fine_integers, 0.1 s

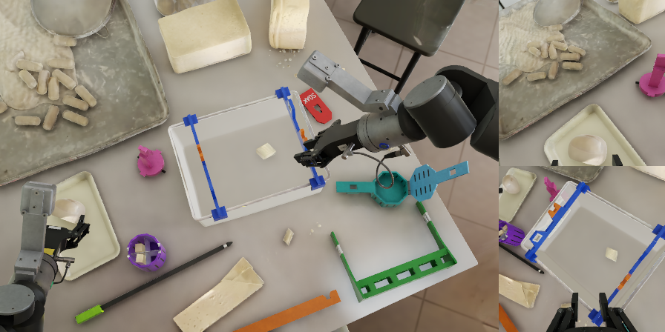R 420 -174 190, 29 47 -83, 53 -80 -27, 25. L 500 273 80, 68 -15 -72, -43 -88 -22, 70. Camera 181 27 968, 30 -12 -94, -38 -93 0
42011,-17417,18954,-25890,-6744,-5880,2542,50034,27271,8047,-27724,7665,-11636,7001

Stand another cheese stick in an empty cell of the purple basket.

42894,-20939,19171,-26680,-6102,-4933,2666,50047,27263,8039,-27726,7661,-11633,7040
